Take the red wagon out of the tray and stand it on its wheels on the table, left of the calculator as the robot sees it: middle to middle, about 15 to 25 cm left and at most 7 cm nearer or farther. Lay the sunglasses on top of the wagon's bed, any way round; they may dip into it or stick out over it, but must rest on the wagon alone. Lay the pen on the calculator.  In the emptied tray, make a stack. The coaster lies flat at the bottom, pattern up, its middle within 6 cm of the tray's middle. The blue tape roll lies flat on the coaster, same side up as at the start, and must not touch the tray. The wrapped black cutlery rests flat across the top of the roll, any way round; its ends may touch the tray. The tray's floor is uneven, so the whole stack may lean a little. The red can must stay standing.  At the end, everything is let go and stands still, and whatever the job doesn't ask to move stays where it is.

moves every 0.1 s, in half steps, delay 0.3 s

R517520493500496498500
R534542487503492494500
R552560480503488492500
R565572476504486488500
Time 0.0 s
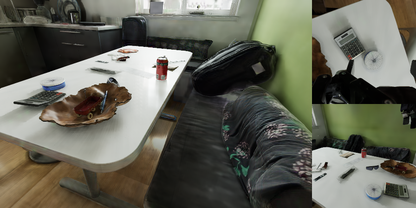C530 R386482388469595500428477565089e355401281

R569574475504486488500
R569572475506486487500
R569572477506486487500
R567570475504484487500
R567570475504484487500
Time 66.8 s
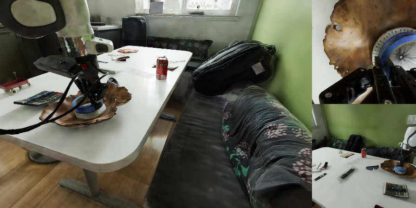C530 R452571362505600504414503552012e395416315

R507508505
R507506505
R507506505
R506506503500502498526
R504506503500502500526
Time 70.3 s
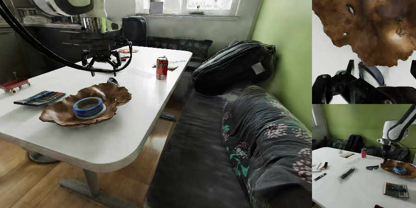C530 R449561406502600503400502495089e396423327

R514516553494466501500
R512514551494468501500
R510510538494474501500
R511512532494482501500
R512512526494486499500
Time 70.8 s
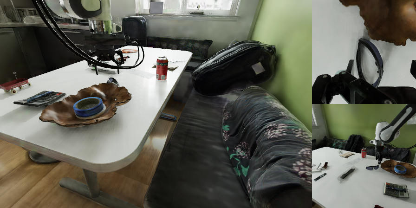C530 R448564419500600502403501474089e399431333

R511512522496490499500
R511510520496490499500
R510510516496490499500
R510508514494492499500
R510508514494492499500
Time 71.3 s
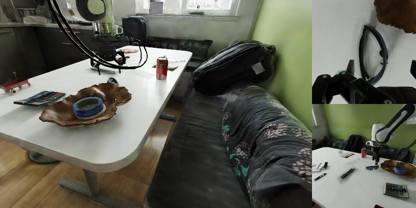C530 R448567425500600502405500467089e401436337

R510506514496492499500
R511504508496492499500
R510502502496494499500
R511498498494494499500
R509496495494494499500
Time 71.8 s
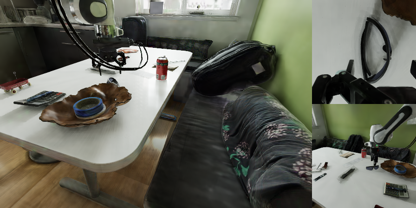C530 R448568429499600502406500466089e402439339

R509496495494494499500
R509496495496494499500
R507498497496494499500
R505498497
R504500499
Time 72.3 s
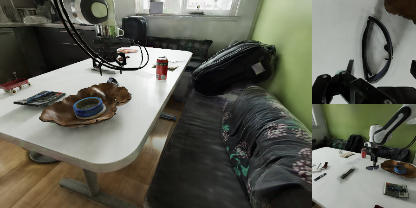C530 R449569429500600501406500465089e402440340

hold
hold
hold
hold
hold
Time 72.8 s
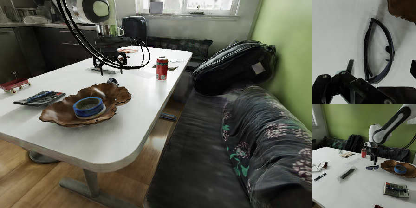C530 R449568429500600499407500463089e403440340

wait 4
R500512502500504500500
R499524508
R501540508
R501550508
R502552511502506498500
R504546511503506496500
R506532513505504497500
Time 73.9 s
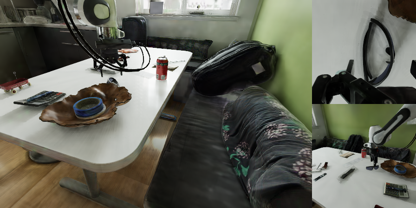C530 R449571429499600499407498463089e403442340

R506524511503504494500
R507520509503504494500
R505520509503504494500
R505522507503504494500
R505522507503504494500
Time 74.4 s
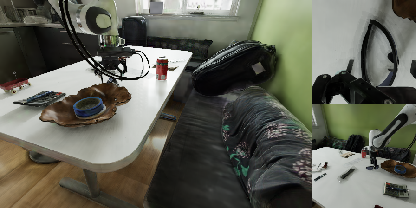C530 R448578428497600498407497463089e405446342

R505522507503504494500
R507516507505504495500
R507512507505504493500
R509508508503504492500
R507506505503504494500
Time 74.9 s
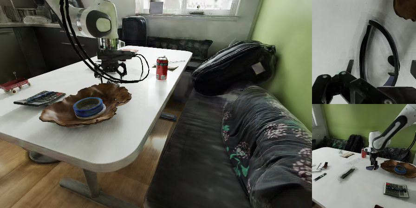C530 R448581428497600498407496463089e405448342

R507504505503506494460
R507504505503506494460
R506504503501504494460
R502504500501502496460
R498502500500502498460
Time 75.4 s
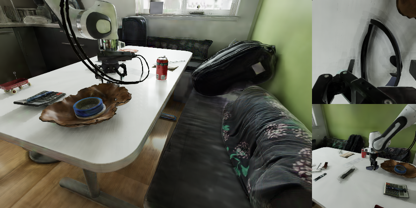C530 R448582429498600499407498464081e405448343

R498500498500500500460
R499502496500500500460
R499502494500500500460
R499502494
R499502494
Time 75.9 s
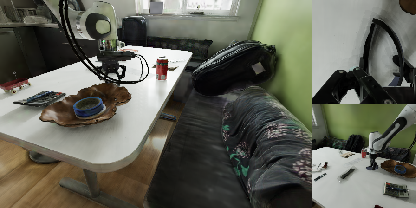C530 R449582430500600500406500465059e405448343

R499500494
R499500494
R499500494
R499500494
R499500494
R499500494
R499500496
R499500496
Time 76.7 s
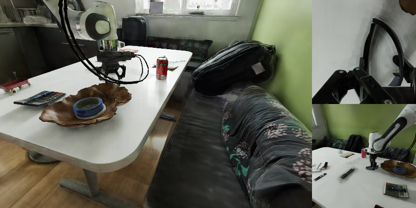C530 R449582430500600500406500465059e405448343

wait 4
R498488500
R498476500
R498448500
R498420502
R495394503500504502490
R489378504500506502490
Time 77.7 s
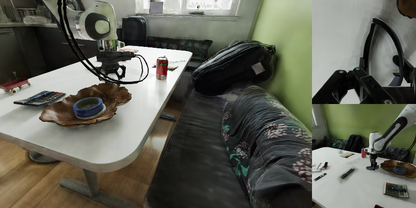C530 R449582429500600500406500465059e404447343

R475374502500510502490
R462378500501512504490
R442390497501512504490
R426400494501514506490
R412412492503514507490
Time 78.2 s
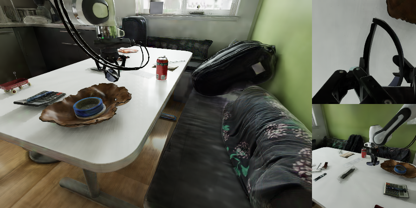C530 R450568428502600499405502468059e401439339

R402422490503514507490
R396430489503514507490
R393436486503514505490
R392442488503514505490
R392446488503514505490
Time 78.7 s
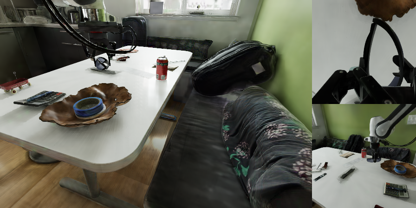C530 R439555426502600499403501474059e395428334

R394450491506514503490
R394452493506514503490
R395456495508514503490
R395458497508514503490
R395460497508514503490
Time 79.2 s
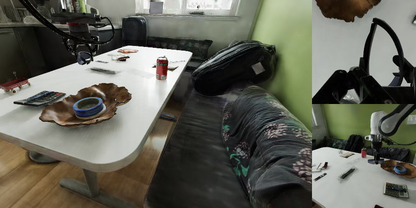C530 R422549422501600496402501482059e386420329

R395460497508514503490
R393462499510514504490
R393464499510514504490
R393466499510514504490
R395466499508514503490
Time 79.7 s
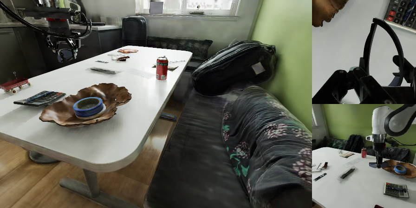C530 R404546418501600496401501489059e378414325

R395468499508514503490
R395468499508514503490
R392470501508514503490
R392472501508514503490
R392476501508514503490
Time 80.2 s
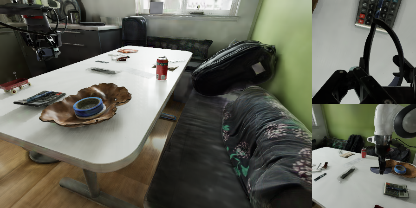C530 R387544414502600496400501496059e372411320

R392478501507514505490
R394484501507514505490
R394486501507514505490
R394494501507514505490
R394500503507514505490
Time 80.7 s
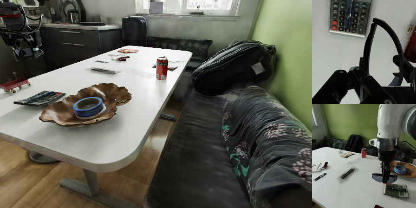C530 R369544411502600496400502503059e366409317

R404516505508514503490
R412530506508514503490
R431550513506514503490
R448564518506512503490
R466554525506510503490
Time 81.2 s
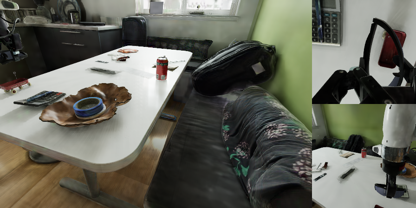C530 R352548407501600497401501511059e363408317

R477552531506506503490
R484544534506504503490
R488538535
R488532535
R486522536
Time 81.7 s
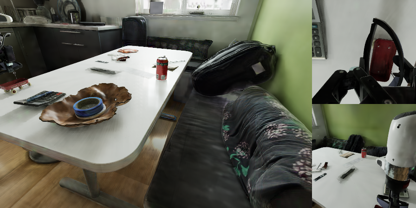C530 R346559404501600498401501517059e363411324

R486516536
R488512539
R487512540
R489512541
R489514541
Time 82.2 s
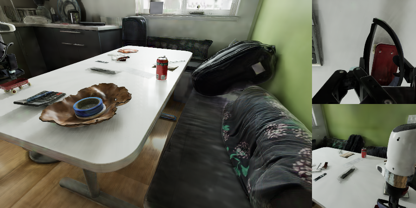C530 R345565404500600498402501518059e364414328

R489510541
R489504543
R489498543
R489494543
R489494543
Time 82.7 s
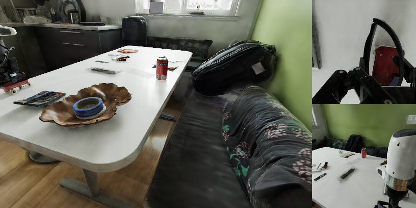C530 R345568403500600498402501518059e365416331

R489494541
R490496535
R494500523
R498502512
hold
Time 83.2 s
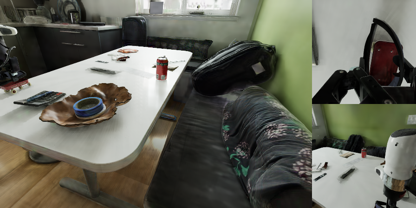C530 R345568406500600499402500518059e364417332

hold
R501498496
R501496496
R501496496
R501496496
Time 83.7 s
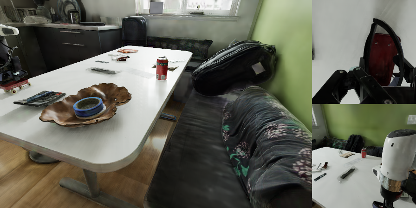C530 R344568409500600500402500518059e364418333

R501496496
R501496496
R501496496
R501496496
R499498494
R498500489
R497506491
R497512495
R499514496
R498516498
R500518498
R500516498
R498516500
R498514502
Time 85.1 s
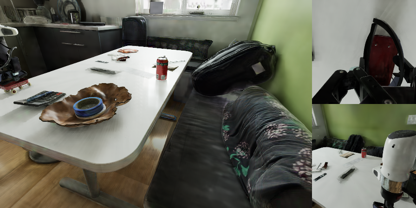C530 R344569408500600500402500518059e364418333

R498514502
R497512504
R497512504500502502530
R497512504500502502530
R497510504500502502530
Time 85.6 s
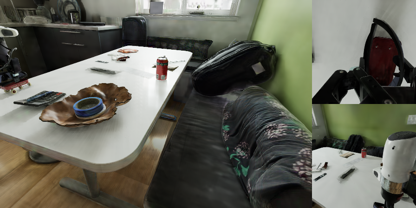C530 R344570408500600499402501518059e364418334

R499510504502502502523
R499508506502502500514
R499504504500500500506
hold
R497498504
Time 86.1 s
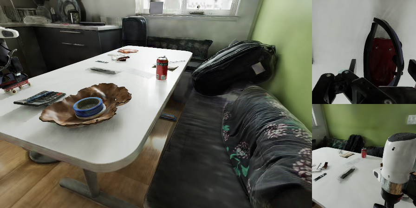C530 R344571408500600500402500518086e364419334

hold
hold
hold
hold
hold
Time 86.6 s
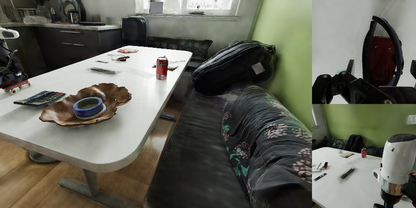C530 R343571409500600500402500518088e364419335

R503486492
R502472486
R502446486
R502420488
R513404496
R526398504
R544414517500500500500
R556432529502502500500
R562454541504502501500
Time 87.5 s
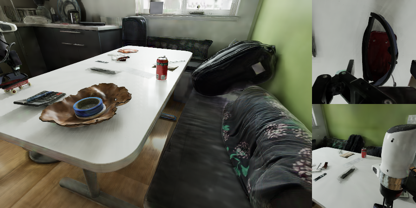C530 R344564410501600500402501519088e364416331

R565470547504502503500
R567482549504504503460
R568490554504504503460
R566500557504504503460
R565506561504502501470
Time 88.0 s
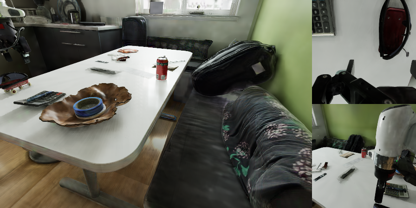C530 R355553418503600504402502521087e365413326

R567510564504502501479
R568512566504502501488
R570514568504500499500
R572514569506500499500
R572516571506500499500
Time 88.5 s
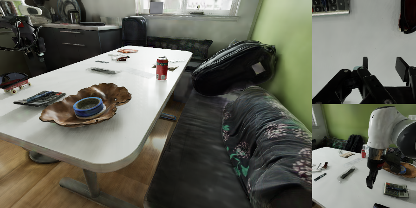C530 R367552428504600508403501525048e369416330

R572516571506500499500
R574518571506500499500
R573520573506500499500
R573522573509500497500
R573522573509500497500
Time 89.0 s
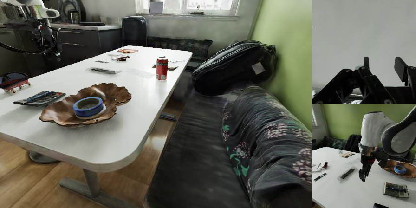C530 R380554440505599511404502528046e373421336

R571522572509500497500
R571522574508500499500
R573522577510500500500
R575524577510502500500
R575526577510502500500
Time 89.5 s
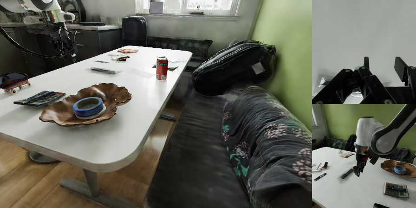C530 R393557451507599515405502531046e378429343

R573528577510502500500
R573528577508500499500
R573528577508500499500
R573530577508502499500
R573530575508502499500
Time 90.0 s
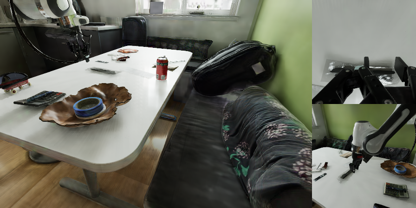C530 R406560463509598520406502535046e382439349

R554524555506500501500
R548522552506500503500
R545520548
R543518546506500503500
R533514536
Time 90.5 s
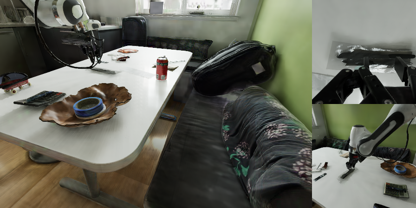C530 R417565474512596524407502537046e386451355

R527516531
R524516526
R522514524
R523512522
R521512520
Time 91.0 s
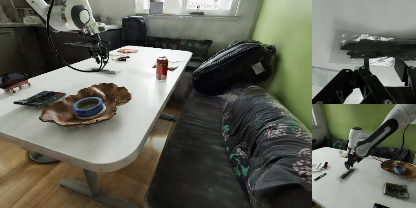C530 R423568479513596526407502537046e388459357

R519512519501500506500
R517512519501500506500
R515510517501498506500
R512508514501498506500
R507504509501498506500
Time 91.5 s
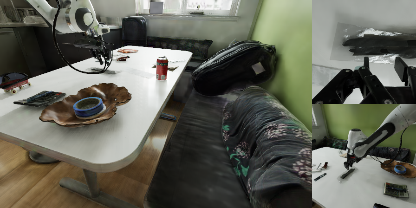C530 R426570482514596526407503538046e389465359

R503502507501498506500
R501500504501498506500
R501498504501498506500
R501498504501498506500
hold
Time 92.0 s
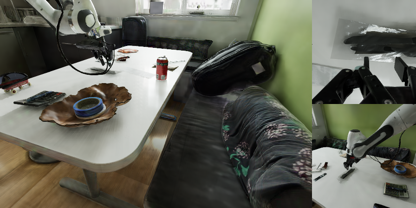C530 R428571484514596526407503538046e389469359

hold
hold
hold
hold
hold
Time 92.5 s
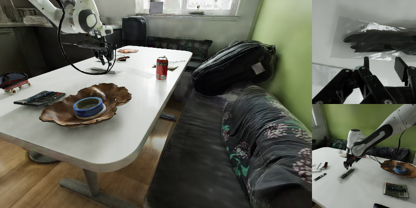C530 R428571484511596527407500537046e390470359

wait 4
R497514506
R494528511
R494540511
R494548509
R495544507
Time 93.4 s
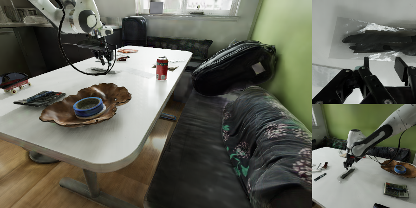C530 R428572484510596527407500537046e390471359

R497534506
R499524506
R499516506
R499510508
R499510506
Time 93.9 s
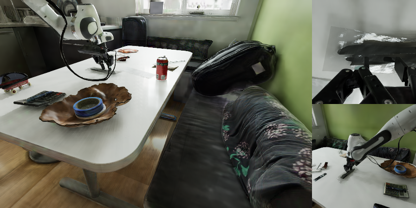C530 R427579484509596525407499537046e390476360

R495510495503508496500
R491510482503516496500
R486510471503522496500
R485510457501526496500
R481510444499528496500
R478510436496530497500
R477510429496530497500
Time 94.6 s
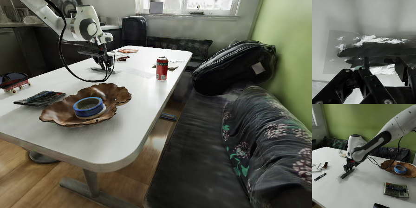C530 R427580484511596527409498542046e389475360

R476508425496530497500
R482508434496522497500
R489508443496516497500
R493490454496510497500
R498474463498508498500
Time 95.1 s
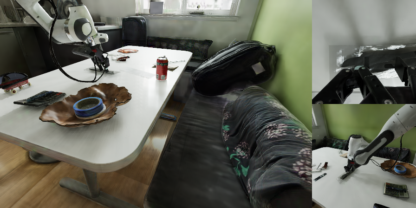C530 R424580479515595526417498556046e386468360

R499452469498506498500
R500434474
R500442476
R499458471
R499476469496506499500
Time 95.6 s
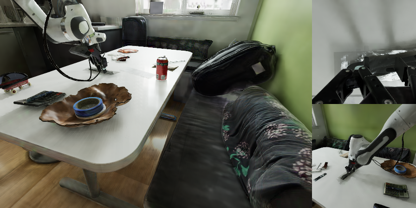C530 R422578476516596524419499558046e385463360

R499490469496506499500
R499494471
R500492474
R500492478
R497494481
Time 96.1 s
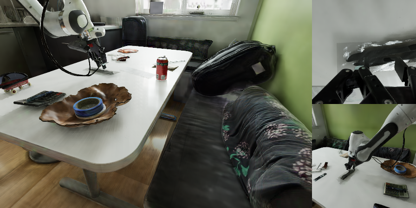C530 R422573476516596524419499558046e384459358

R496500487
R497504493
R498506500
R499504504
R501502506
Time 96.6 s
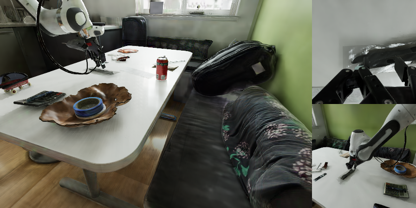C530 R422571473517596522420500560046e383455358

R501502506
R501502508
R503502509
R501502506
R501502506
R501502504
R501504504
